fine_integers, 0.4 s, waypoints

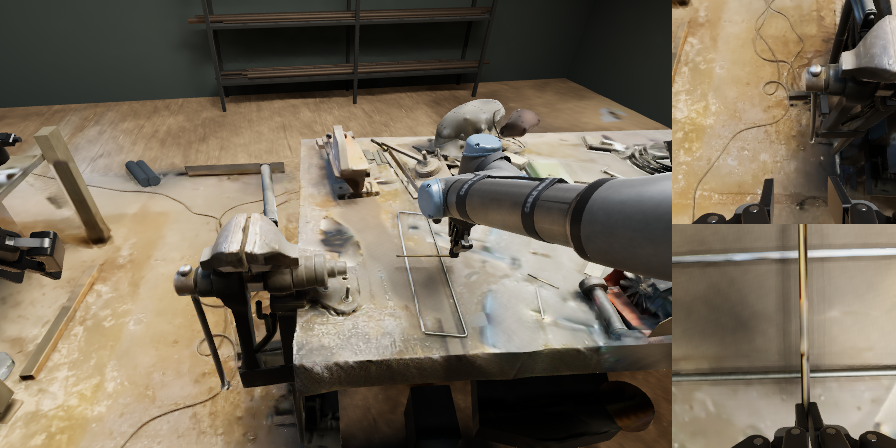R 660 -368 46, 0 0 -100, 99 -16 0, 5. L 378 368 387, 49 1 -87, -3 -100 -3, 40. Camera 5 60 712, 77 -13 -62, -17 -99 0
66007,-36810,4560,-23943,-20328,1,541,37845,36774,38730,-30186,494,-7953,4013

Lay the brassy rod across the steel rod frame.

66103,-36824,2227,-23855,-20428,7,0,37855,36779,38713,-30187,487,-7951,4035
